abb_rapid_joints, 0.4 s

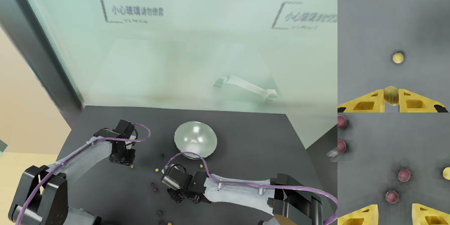R joints 66 97 56 -29 9 23, 171 6 52, 29 25 -92, 66 -76 0, 24. L joints -18 85 56 -51 -1 -9, 269 228 88, 17 -4 -98, -15 -99 1, 8. Camera -74 36 826, 65 2 -76, 5 -100 2
T_ROB_R: MoveAbsJ [66.0,96.6,55.9,-28.7,9.3,23.3], vmax, fine, tool0;
T_ROB_R: g_MoveTo 24.4;
T_ROB_L: MoveAbsJ [-17.6,84.6,55.9,-50.9,-1.0,-8.9], vmax, fine, tool0;
T_ROB_L: g_MoveTo 7.5;

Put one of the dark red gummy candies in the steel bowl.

T_ROB_R: MoveAbsJ [66.0,96.7,55.9,-28.7,9.6,23.4], vmax, fine, tool0;
T_ROB_R: g_MoveTo 24.0;
T_ROB_L: MoveAbsJ [-17.7,82.6,58.7,-55.2,-1.2,-8.8], vmax, fine, tool0;
T_ROB_L: g_MoveTo 3.1;
